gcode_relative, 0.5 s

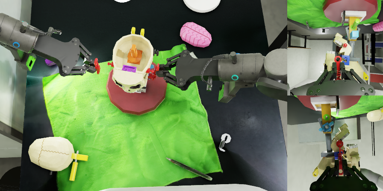R 391 -27 180, 15 91 -39, -98 18 3, 8. L 406 129 177, -23 -83 -51, 97 -24 -5, 8. Camera 105 19 891, 30 -1 -95, -3 -100 0

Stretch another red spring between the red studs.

T1 G91 G1 X-7.4 Y1.4 Z3.1 A0.0 B0.0 C0.0 S0.0
T2 G91 G1 X0.0 Y0.0 Z0.0 A0.0 B0.0 C0.0 S0.0
